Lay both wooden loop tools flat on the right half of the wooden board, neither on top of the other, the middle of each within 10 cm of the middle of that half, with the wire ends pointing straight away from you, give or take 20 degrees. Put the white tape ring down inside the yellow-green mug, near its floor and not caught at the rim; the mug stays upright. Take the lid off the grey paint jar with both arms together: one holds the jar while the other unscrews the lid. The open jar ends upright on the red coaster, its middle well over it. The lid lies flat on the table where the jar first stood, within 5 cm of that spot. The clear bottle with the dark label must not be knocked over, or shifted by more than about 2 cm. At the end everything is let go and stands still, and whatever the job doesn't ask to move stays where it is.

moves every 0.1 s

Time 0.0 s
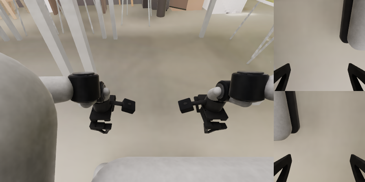C546 R560617317501600499502501600089e614529264 L469616317499600499499499400089e414528266

R509495501500498500500 L500500500500500500460 B500500501
R517489502500496500500 L500499501500501500460
R529482504501495499500 L499498501500502500467
R533478507502493499500 L499498500500503500487e503489499
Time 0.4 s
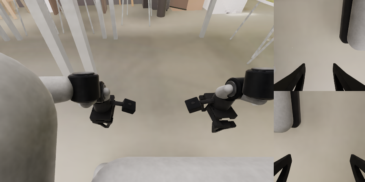C546 R566613316499600498493502600089e615522258 L469616317499600498497498400042e414528266

R534477508502494499500e497470473 L498498500e504486499
R536478508501494499500e495473475 L498495505502502500500
R533480503500494499500 L501494506502504499500
R533482500499494499500 L499497502501504500500
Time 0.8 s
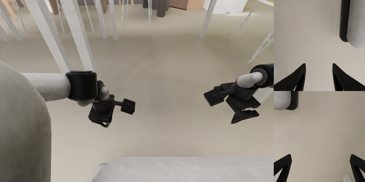C546 R579605319500600500483500598089e614513248 L469615317500600499493499400041e415524265

R524488500499497500500 L497499500
R525484505501497499500 L496498500500503500500e504489498
R528480506501494500500 L497498500499504500500e504487497
R534477506501494499500 L496495505501504501500
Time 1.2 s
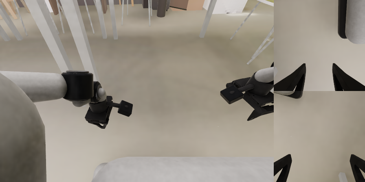C546 R590599320500600499474501597089e614509242 L467615316499600498489497401041e415521264

R526483505501497499500 L501495505502504500500
R522484504501496500500 L499497501500504500500
R526481504500494501500 L497497500500505500500
R534477506501494500500 L495496501500505500500
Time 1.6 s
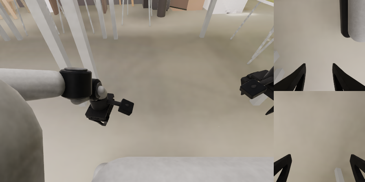C546 R598594320500600499467501594089e613507239 L468614318500600499483499401041e416520263

R524483505501496499500 L495498500e504490497
R521484504500496500500 L495498500500504501500e504489497
R525481504500493500500 L498494504501506500500
R533478507501494499500 L498493505502507500500
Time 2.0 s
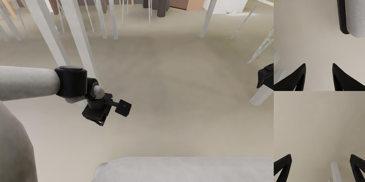C546 R611586322501600500458500591089e613506238 L466613317500600499476499403041e416516261

R521486503500496500500 L497496502501504500500
R521487503500496501500 L494496501500504500500
R525484503500493501500 L495496500499506500500
R532479506500494500500 L493495501500506501500
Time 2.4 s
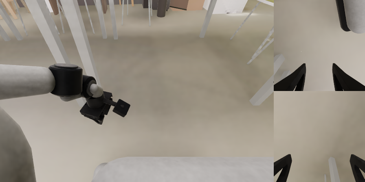C546 R622579322501600500451500587089e613505239 L465611318500600499469499405041e416515259

R519486504500496500500 L495497501500504501500
R517489505500495501500 L494497500500504501500
R522486504500492501500 L494496500500506500500e503491495
R531480506501494500500 L493495501500507501500e503491494
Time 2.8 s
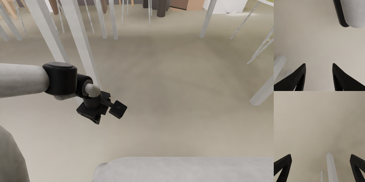C546 R632573323501600500444500583089e614507243 L463610317499600498462498408041e416513257

R519487504500496501500 L495494504501505501500
R514485505500496501500 L498493503501506500500
R515479505499494501500 L496492502500508500500
R519474507501495501500 L494491503500508500500
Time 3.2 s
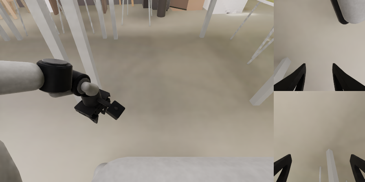C546 R641564324501600500439501579089e614508249 L463609318500600498452498412041e417511255

R514470506501496501500 L491485505501509501500
R508467504500497501500 L490480504501511501500
R500461506 L489469505501512501500
R498449507501497498500e461456539 L488463504501512501500
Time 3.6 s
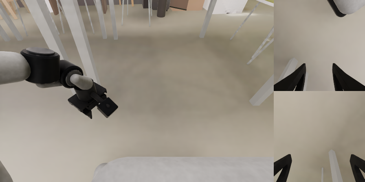C546 R646559321498600496439502579089e609505257 L460602318500600498438499421041e417508251

R493432516505496497500e467453529 L490454504501513500500
R493436514506498496500 L490448504501513500500
R495464508500498500500 L491465504501507501500
R500473501497499501500 L492466503501507501500
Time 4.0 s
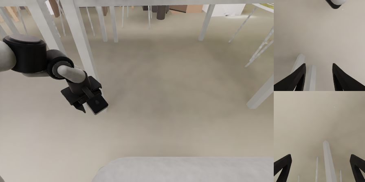C546 R648552328501600502437499578089e605504267 L460600322500600499427499432041e420510252

R501469497499500499500 L493458501500510500500
R499474501499499501500 L496467502501507500500
R499469502 L492464504501506501500
R498466500500500500500 L493457502500510500500
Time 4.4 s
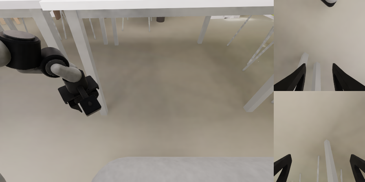C545 R645548329501600501436499577089e603499268 L455593321499600499421499439041e418505250

R499473501498499501500 L496467503501507500500
R500470501 L494466503501506501500
R499467501500500500500 L494458501500510500500
R499474501498499501500 L496468502500507500500
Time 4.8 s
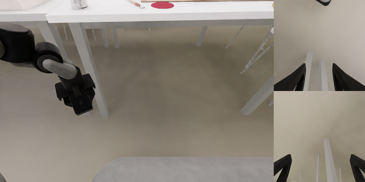C546 R642548328501600502437499577089e599499268 L451590324499600499413499451041e415504253

R500470500 L495465504501506500500
R499465500500500499500 L495458501500509499500
R500473501499500501500 L497468503501506499500
R500470501 L497466504501506500500
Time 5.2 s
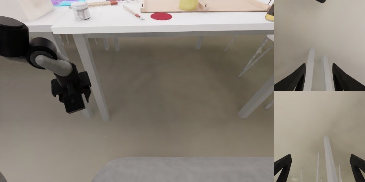C547 R643550325501600502436500577089e600502265 L449591321499600500409499458041e415507249

R499466501500500500500 L497458501500509500500
R498473502499499501500 L498468502501506500500
R499470501 L497467504501505500500
R498466501500500500500 L498459502500507499500
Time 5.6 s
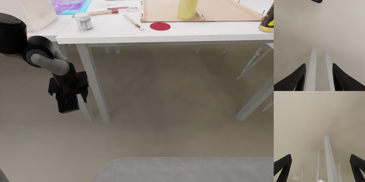C546 R645550329501600501436500577089e602502269 L449590324499600499405498468041e417506253

R499473502499499501500 L498468502500505499500
R500470501 L498468502501504499500
R498466501500500500500 L499460502500506499500
R498473502499500501500 L499469502501504500500
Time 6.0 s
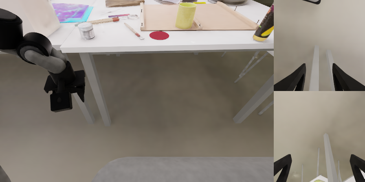C546 R647547327501600502437499577089e603499268 L449586323499600499403499475041e419504253

R499470501 L499468503501504500500
R498467500500500500500 L500461501500505499500
R499473501499499501500 L501470501500504499500
R499470501 L500468503501502500500
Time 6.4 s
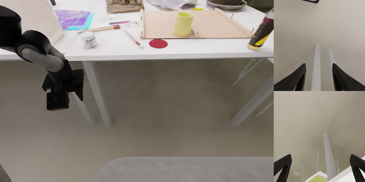C547 R645551329501600501437500577089e601502269 L447589325499600500402499480041e417507255

R498466501500500500500 L501462501500503499500
R499473502499500501500 L501471501
R500470501 L500468506501503500500
R498467500500500500500 L501462508500505500500
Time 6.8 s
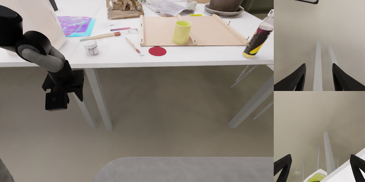C546 R647550328501600501436500577089e604501268 L449587323499600499401499483041e420506254

R499473501499499501500 L501470507500504500500
R500470501 L501470511499506501500
R498467501500500500500 L502464515498509502500
R499473502499499501500 L503471513499506501500
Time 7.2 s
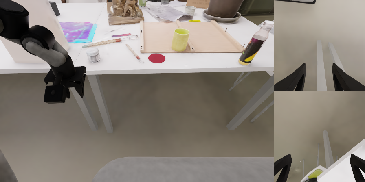C546 R644550329501600502436500577089e601502269 L446587330497600498400497492041e418509262

R500470501 L503470513499508501500
R499466500500500500500 L501465517498511502500
R499472502499500501500 L502472516499507502500
R499469502 L502474514499507502500
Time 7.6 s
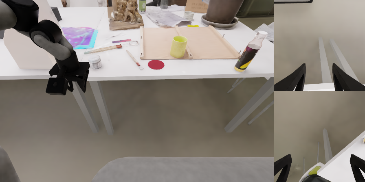C547 R646551326501600501437500577089e602503266 L448589333495600496400495503041e420512268

R498466500500500500500 L501472514498509502500
R499472502499499501500 L501478512499506502500
R500479501 L502486506500504501500
R500485500 L501492502
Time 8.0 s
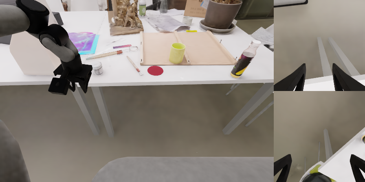C546 R642550327501600500436501577089e599500269 L442589337491599495401492510041e418512274

R498484503 L504493501
R497485504e504486494 L504492503500502499500
R498489504e505488495 L504494504
R500491500 L504495502
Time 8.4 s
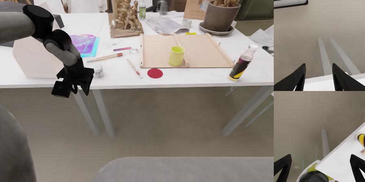C546 R646551330500600501434499575089e605502268 L448594337491599495401492511041e423516274

R502494498 L503495502
R500493499 L502495502500501500500
R500493500 L503495503
R501495499 L502496503
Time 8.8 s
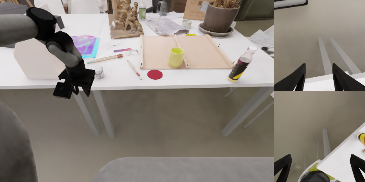C546 R646547330500600501436500577089e604498269 L448592340491599494401491513041e422513278

R500495500 L501496502
L503496502
L502497502
L502498502
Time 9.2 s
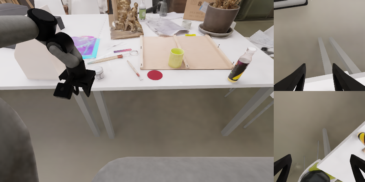C546 R646547330500600501436500577089e604498269 L448592340491599495401492513041e422514278

L501498501
hold
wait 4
B505499500
B510498501
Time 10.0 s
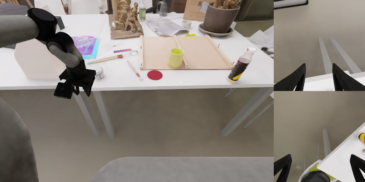C546 R646548330500600500436500577089e604498270 L448592340491599495401492513041e422514279

B515497501
B518496500
B519495500
B519495500
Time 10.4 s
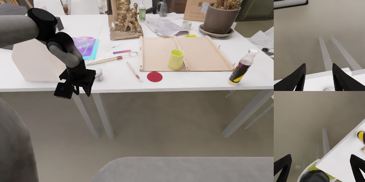C546 R641551326500600500437500577089e598501266 L443595339491599495401492514041e416517277

B518495500
B518495500
B518495500
B519494500
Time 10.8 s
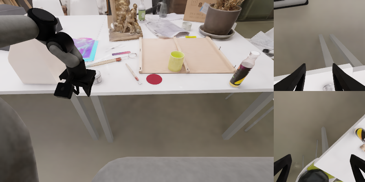C546 R643555332500600500436500576089e601506272 L445600342491599495401492513041e419521280

B519494500
B519494500
B519495500
B518495500
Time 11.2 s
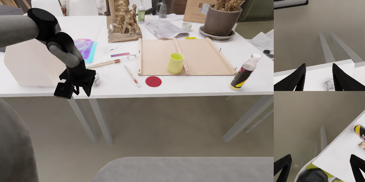C546 R646552325500600500438500578089e603502266 L448597340491599495402492515041e421518279

B518495500
B518495500
B519495500
B519495500
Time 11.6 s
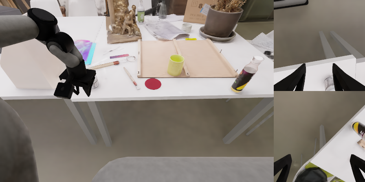C546 R647550323500600500436500577089e605500263 L449595335491599495401492514041e423516273

B519495500
B519495500
B519495500
B519495500
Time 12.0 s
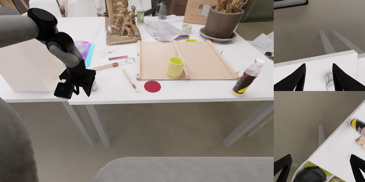C546 R645552327500600500436500577089e602502267 L447596339491599495401492514041e421518277

B519494500
B518494500
B518494500
B518495500
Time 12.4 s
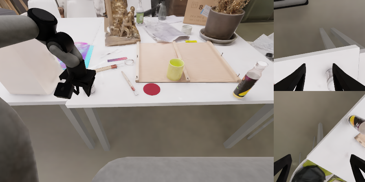C546 R645551330500600500436500577089e604501269 L448596340491599495401492513041e422517278

B518495500
B519495500
B519495500
B519495500
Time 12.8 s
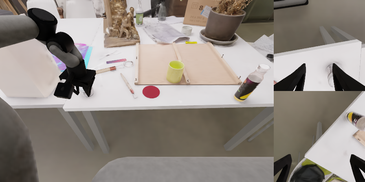C546 R646550328500600500436500577089e604501268 L448595339491599495401492513041e422516276

B519495500
B519495500
B518495500
B518495500
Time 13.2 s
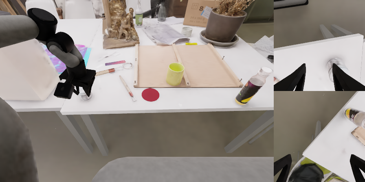C546 R642552334500600500436500577089e600502273 L444596344491599495401492513041e418518282

B518495500
B519495500
B519494500
B519494500
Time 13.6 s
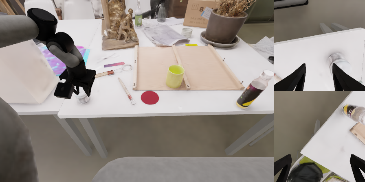C545 R645550331500600500435500576089e604500270 L447594339491599495401492512041e422516276

B519494500
B519495500
B518495500
B518495500
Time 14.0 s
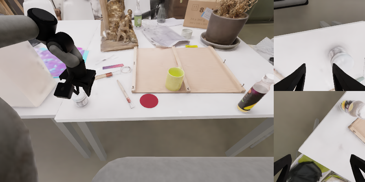C546 R641552326500600500436500577089e599502266 L443596338491599495401492514041e417518276

B518495500
B519495500
B519495500
B519495500
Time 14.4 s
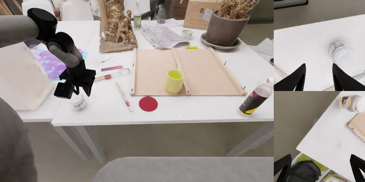C546 R645552327500600500436500577089e603502267 L447596338491599495401492514041e421518276

B519495500
B518495500
B518495500
B518495500
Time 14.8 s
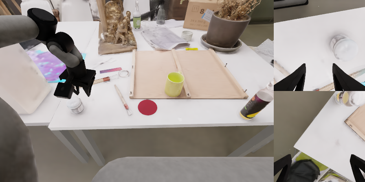C546 R646552325500600500436500577089e604502265 L448597336491599495401492514041e422518274

B519494500
B519494500
B519494500
B519495500
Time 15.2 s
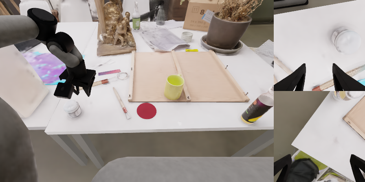C547 R647552328500600500436500577089e605502268 L449596338491599495401492513041e423518276

B519495500
B519495500
B518495500
B518495500
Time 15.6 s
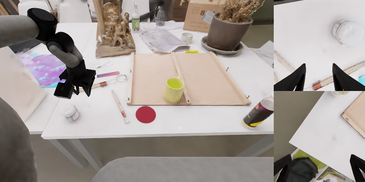C546 R648549327500600500436500577089e606499267 L451594339491599495401492514041e424515277

B518495500
B519495500
B519495500
B519495500
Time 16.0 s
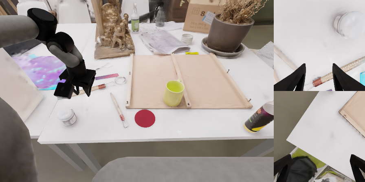C546 R645551331500600500435500576089e604501270 L447595340491599495401492513041e421517278

B519495500
B518494500
B518494500
B518494500
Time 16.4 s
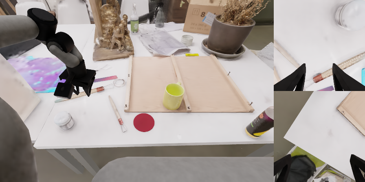C546 R647552327500600500436500577089e605502267 L449597337491599495401492513041e423518275

B519495500
B519495500
B519495500
B519495500
